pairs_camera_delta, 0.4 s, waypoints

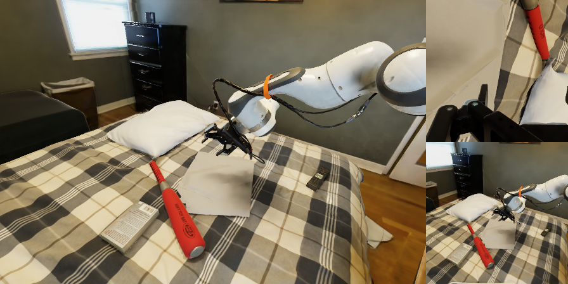R -16 30 890, -70 56 44, -71 -63 -31, 87. Camera 648, 6 -85 -52

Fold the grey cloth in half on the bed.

position x=+0 y=+8 z=-15 rotation rx=+0.9 ry=-0.8 rz=-0.2
